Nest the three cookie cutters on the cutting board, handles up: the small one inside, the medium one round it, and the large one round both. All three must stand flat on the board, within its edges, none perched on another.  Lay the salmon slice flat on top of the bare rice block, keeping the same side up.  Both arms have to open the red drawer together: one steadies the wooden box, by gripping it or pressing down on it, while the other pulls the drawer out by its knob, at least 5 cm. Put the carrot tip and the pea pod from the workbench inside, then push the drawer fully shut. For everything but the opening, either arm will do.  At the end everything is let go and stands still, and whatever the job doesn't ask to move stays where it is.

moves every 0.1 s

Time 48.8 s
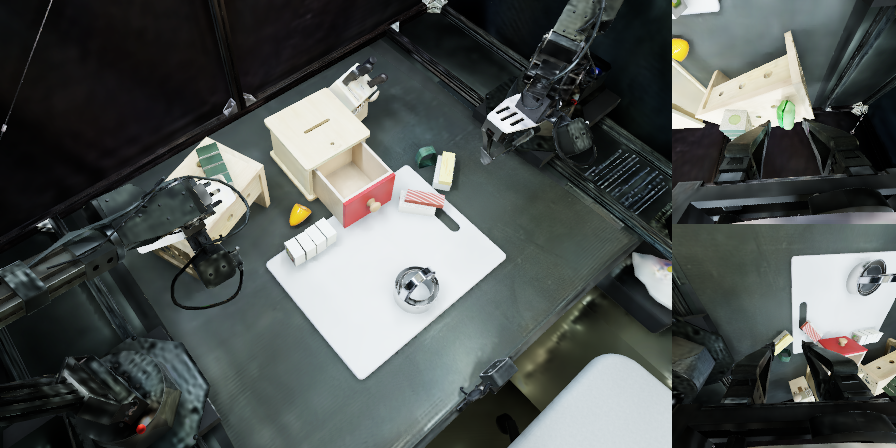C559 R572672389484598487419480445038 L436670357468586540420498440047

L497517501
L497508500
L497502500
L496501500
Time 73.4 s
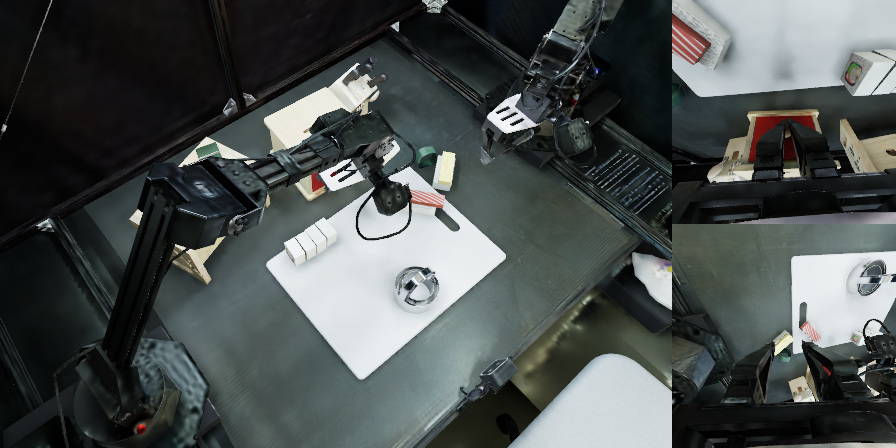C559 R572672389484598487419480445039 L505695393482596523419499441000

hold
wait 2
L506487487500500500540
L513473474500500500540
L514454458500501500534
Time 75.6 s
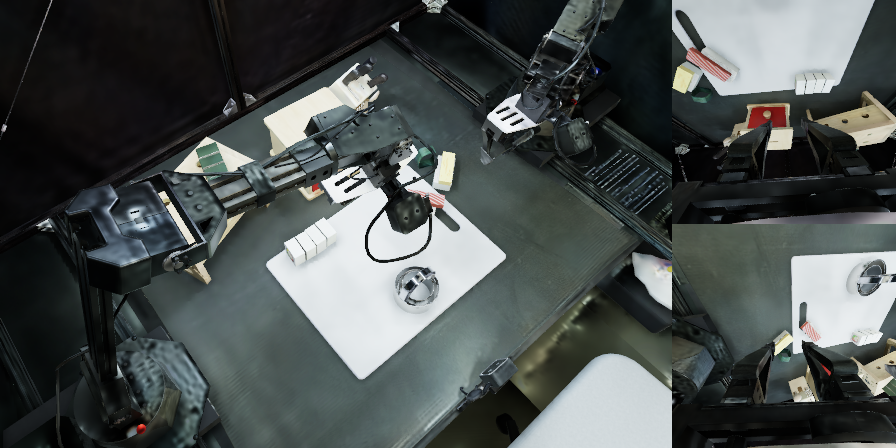C559 R572672389484598487419480445039 L506668369482596523419498442044

hold
hold
hold
hold
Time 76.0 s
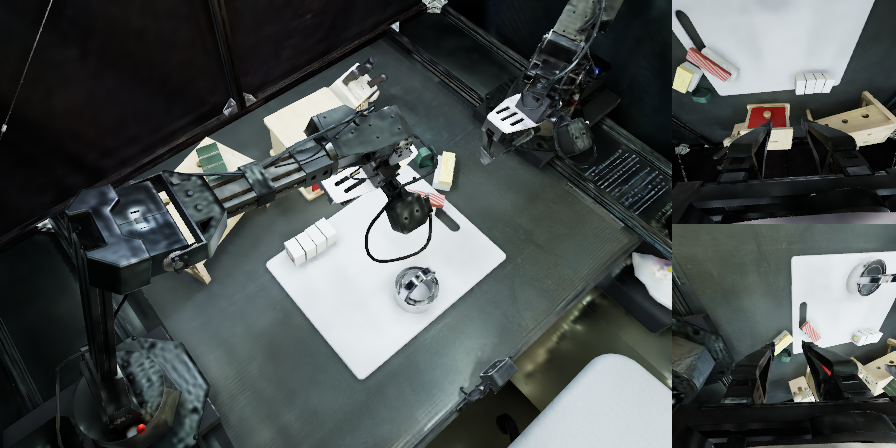C559 R572672389484598487419480445039 L506668369482596523419498442044

hold
hold
hold
hold
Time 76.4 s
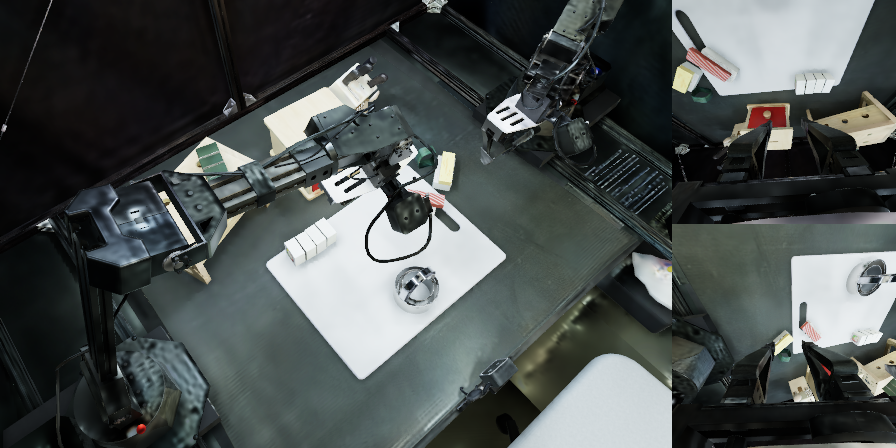C559 R572672389484598487419480445039 L506668369482596523419498442044

done
